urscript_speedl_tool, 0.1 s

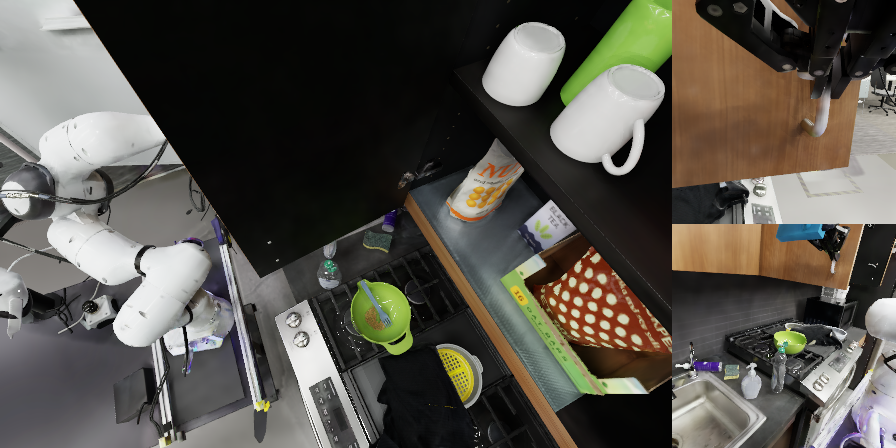R -151 626 299, 16 60 -78, -98 -2 -22, 10. Camera 1357, 0 89 45, 100 0 0

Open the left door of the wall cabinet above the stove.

speedl(in_tool([-0.018, 0.010, -0.025, -0.09, 0.00, 0.07]), a=5)
rq_move(255)
